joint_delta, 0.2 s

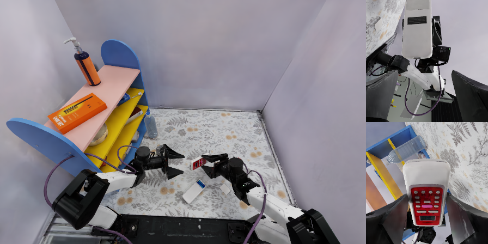R joints 25 68 20 22 -11 103, 284 -99 121, 72 55 -44, -52 0 -85, 55. L joints -27 88 28 45 46 -106, 247 19 161, 28 -94 -19, 48 -3 88, 82. Camera -75 8 859, 64 1 -77, 4 -100 1

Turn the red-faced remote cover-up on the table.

R496493498521497499485 L500500500500501500501
